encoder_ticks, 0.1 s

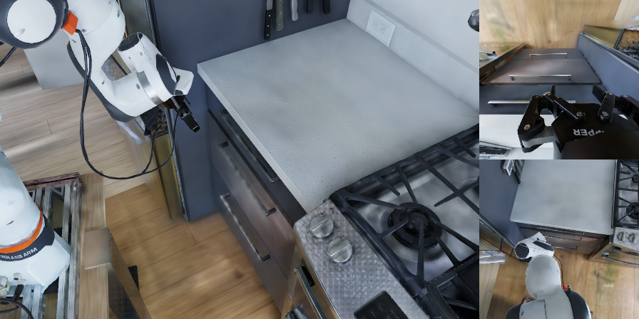R joints 29 16 6 -138 -63 171 79, 421 348 -50, 36 10 -93, -28 96 -1, 88. Camera 376 -559 798, 14 64 -75, 98 -21 0
2380,2226,2115,478,1327,3989,2952,88

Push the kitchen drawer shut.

done
